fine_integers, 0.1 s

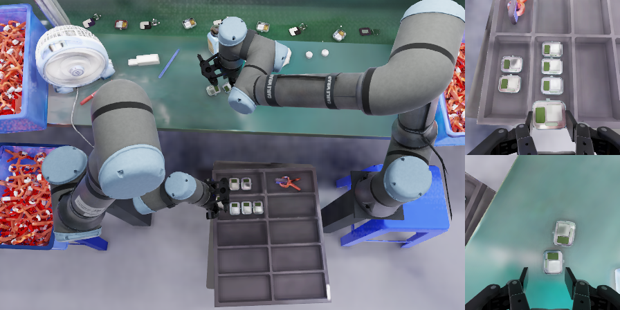R 362 30 77, 8 2 -100, 85 53 8, 55. L -28 54 -86, 4 -33 -94, -99 -11 0, 49. Camera -266 11 1134, 32 0 -95, 4 -100 1
36173,3015,7704,14927,26892,818,5481,-2751,5427,-8640,21538,-19297,3759,4923

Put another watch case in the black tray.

37870,3421,6353,14605,26927,568,5462,-3729,4422,-11260,21152,-19651,3704,3416
